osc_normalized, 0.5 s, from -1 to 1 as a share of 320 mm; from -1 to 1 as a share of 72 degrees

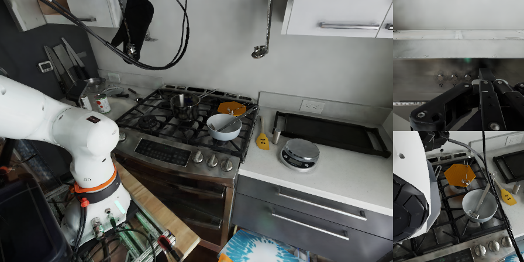R 475 206 779, 93 36 -2, -36 93 0, 0. Camera -77 -520 656, 58 56 -59, 68 -73 -2

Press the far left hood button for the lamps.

[-0.095, -0.035, -0.009, 0.000, 0.000, 0.000, 1.00]
